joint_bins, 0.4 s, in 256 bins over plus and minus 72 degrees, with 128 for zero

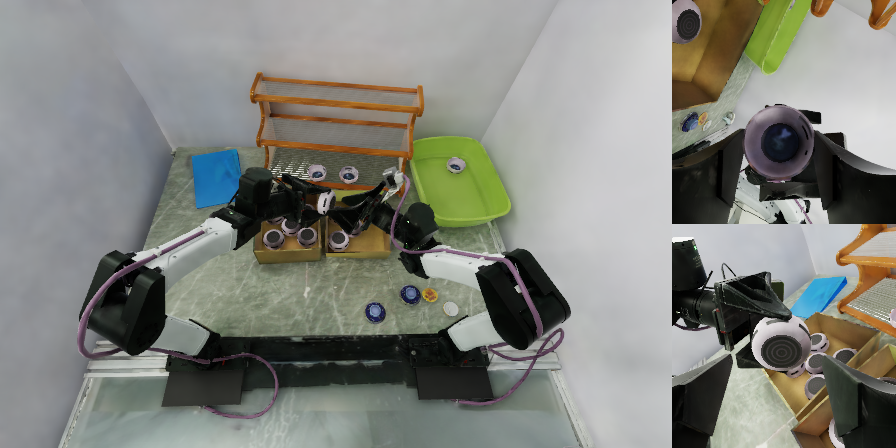R joints 28 85 32 63 -28 33, 313 -28 234, 55 82 15, 77 -43 -47, 87. L joints -28 85 52 7 25 -99, 333 17 220, 54 -75 -39, 49 -10 87, 64. Camera -129 6 854, 53 -3 -85, -2 -100 2

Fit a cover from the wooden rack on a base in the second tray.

128 128 128 127 128 128 254 128 128 128 128 128 128 145
